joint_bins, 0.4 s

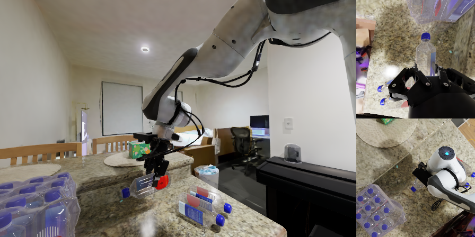R joints -7 4 8 -126 24 129 80, 542 65 129, -1 32 -95, 100 -6 -3, 53. Camera 113 328 363, 72 -70 2, -70 -72 -2

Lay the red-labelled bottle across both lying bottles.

111 105 103 104 118 109 79 104
